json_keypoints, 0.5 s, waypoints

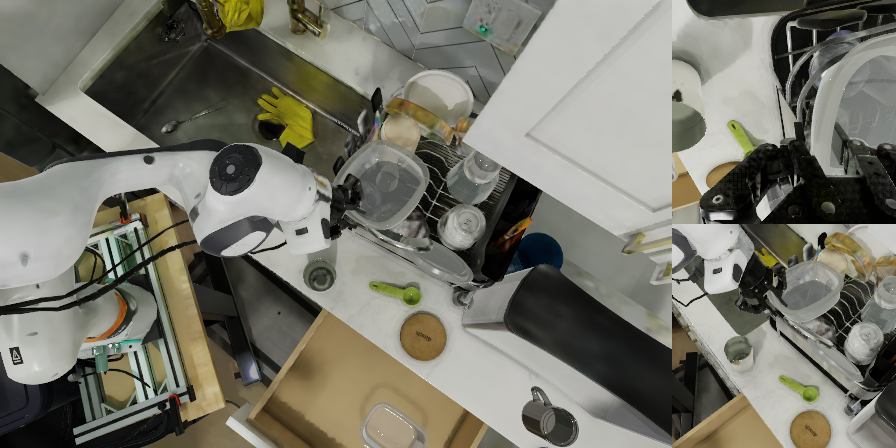R 575 -28 395, 45 -12 -88, 76 56 32, 29. Camera 473 -203 1171, 8 22 -97, 94 -34 0
{"arm": {"points": [520.3, -13.8, 500.7, 555.8, -41.9, 386.8, 593.5, -14.1, 402.5]}}

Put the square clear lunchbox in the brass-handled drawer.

{"arm": {"points": [510.6, -10.1, 538.4, 557.1, -30.0, 429.1, 572.6, -18.6, 435.5]}}
